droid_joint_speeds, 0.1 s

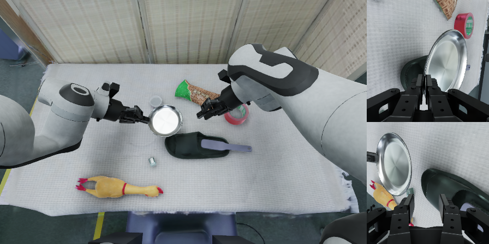R joints -8 12 12 -123 43 117 -84, 508 -87 184, -17 63 -76, 21 -73 -65, 32. L joints 26 12 -22 -134 -59 124 0, 498 137 147, 3 -76 -65, 3 -65 76, 4. Camera 194 -10 832, 40 0 -92, 3 -100 1

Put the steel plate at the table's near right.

[-0.03, -0.02, 0.00, -0.06, 0.25, 0.03, -0.02, 0.62, -0.06, 0.00, -0.05, 0.00, -0.07, 0.09, 0.00, 0.99]
